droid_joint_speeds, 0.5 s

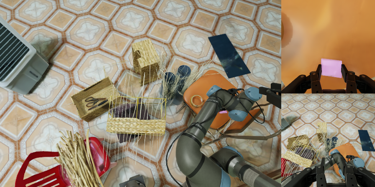R joints -79 -60 -66 -109 85 9, 279 -332 1067, 60 0 -80, -1 -100 0, 40. L joints -148 -141 -51 -80 89 -54, 303 -539 464, 0 0 -100, -9 -100 0, 52. Camera 241 98 1487, 33 -11 -94, -32 -95 0

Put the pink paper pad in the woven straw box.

[0.00, 0.00, 0.00, 0.00, 0.00, 0.00, 0.54, 0.01, 0.07, 0.13, -0.20, 0.00, 0.01, 0.86]
